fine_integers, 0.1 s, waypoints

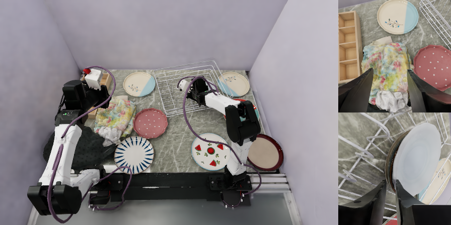R 475 -186 82, 67 9 -74, 69 -42 58, 17. L 326 281 280, 87 -23 -43, -26 -97 0, 54. Camera -174 3 955, 52 -2 -85, -1 -100 2
47525,-18615,8248,22196,14676,9339,1668,32630,28065,27998,25265,-3346,15903,5403

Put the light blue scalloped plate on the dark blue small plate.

45735,-19099,14503,22083,14508,9747,1586,32617,28029,27988,25268,-3262,15822,5398
